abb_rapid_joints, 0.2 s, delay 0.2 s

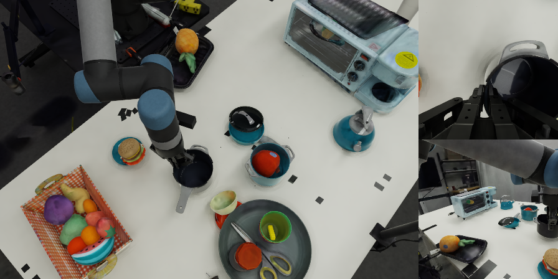R joints -221 -59 87 -119 -86 209, 602 -333 85, 6 3 -100, 94 34 7, 6. Camera 928 -550 971, -31 34 -89, 74 67 0
MoveAbsJ [-221.5,-58.9,86.9,-119.1,-86.5,208.5], vmax, fine, tool0;
g_MoveTo 5.9;

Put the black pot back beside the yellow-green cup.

MoveAbsJ [-215.6,-58.4,84.5,-118.7,-87.0,222.8], vmax, fine, tool0;
g_MoveTo 0.3;
